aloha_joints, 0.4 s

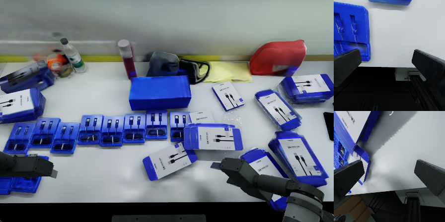R joints 128 -60 45 116 50 -88 -85, 369 -261 73, 28 38 -88, -52 -71 -48, 86. L joints -119 -77 113 -115 -32 136 -39, 366 415 97, -3 1 -100, 2 -100 -1, 86. Camera 259 -46 800, 47 0 -89, -1 -100 0
[-2.085, -1.340, 1.969, -2.000, -0.564, 2.373, -0.682, 1.00, 2.237, -1.054, 0.781, 2.022, 0.867, -1.535, -1.487, 1.00]

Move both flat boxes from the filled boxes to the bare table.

[-2.078, -1.343, 1.974, -2.005, -0.559, 2.371, -0.686, 1.00, 2.184, -1.053, 0.800, 2.014, 0.814, -1.439, -1.468, 0.99]
